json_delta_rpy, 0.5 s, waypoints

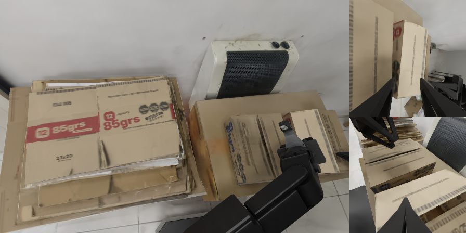R 379 -299 160, 43 78 -45, 88 -48 0, 0. L 417 -152 178, 42 -66 -62, 4 -67 74, 39. Camera 315 322 733, 38 -15 -92, -12 -99 11

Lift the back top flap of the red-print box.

{"right": {"position": {"x": 20.2, "y": -44.1, "z": -47.5}, "rotation": {"roll": -0.6, "pitch": 0.4, "yaw": 14.4}}, "left": {"position": {"x": 0.2, "y": 0.3, "z": 0.3}, "rotation": {"roll": 0.4, "pitch": -0.2, "yaw": 0.0}, "grip": 0.40}}
